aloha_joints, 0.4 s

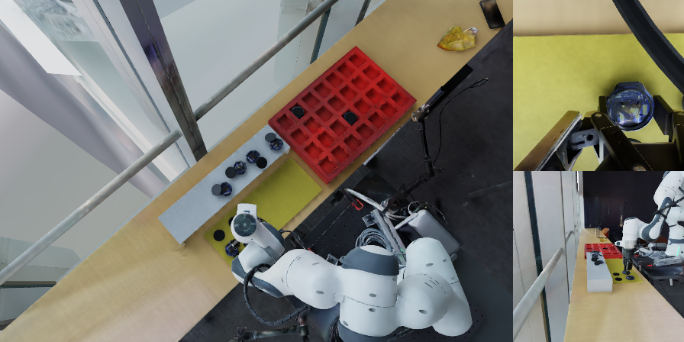R joints 63 36 -30 -124 35 153 6, 480 270 23, 1 -2 -100, 0 100 -2, 49. Camera 341 362 1466, 20 -19 -96, -67 -74 1
[1.101, 0.631, -0.527, -2.159, 0.614, 2.668, 0.106, 0.55]

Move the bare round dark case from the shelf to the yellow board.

[1.087, 0.624, -0.514, -2.156, 0.616, 2.655, 0.097, 0.09]
